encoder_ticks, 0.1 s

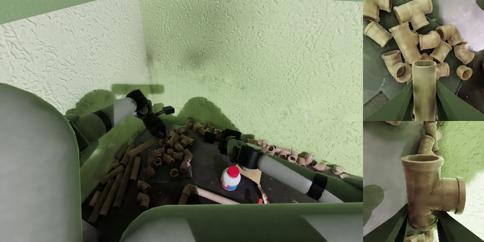R joints -9 43 -47 -116 -28 48 -11, 517 -125 113, 72 9 -69, 69 -26 68, 34. L joints -39 28 -44 -71 6 46 -63, 543 146 117, -8 -41 -91, -83 -48 29, 25. Torso joints 706. Base. Camera 65 58 694, 70 0 -71, -1 -100 -1
1951,2543,1510,729,1725,2593,1922,34,1604,2369,1551,1237,2111,2570,1335,25,706,0,0,2048

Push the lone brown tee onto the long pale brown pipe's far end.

1914,2494,1471,790,1670,2571,1905,0,1592,2350,1542,1263,2084,2529,1292,0,706,0,0,2048
